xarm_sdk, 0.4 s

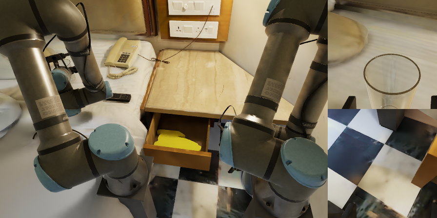R 199 -105 71, -31 40 -86, 86 50 -8, 88. L 483 696 332, 77 44 -46, 50 -87 0, 88. Camera -328 2 1023, 65 17 -74, 17 -98 -8
right.set_servo_cartesian([199.4, -104.7, 71.4, -174.4, -30.2, 117.1])
right.set_gripper_position(850)
left.set_servo_cartesian([482.9, 696.5, 331.8, -179.9, -62.6, 29.9])
left.set_gripper_position(850)

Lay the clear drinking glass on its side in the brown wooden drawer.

right.set_servo_cartesian([199.2, -104.7, 71.5, -174.3, -30.1, 117.1])
left.set_servo_cartesian([500.6, 707.2, 313.4, -179.9, -62.7, 29.8])
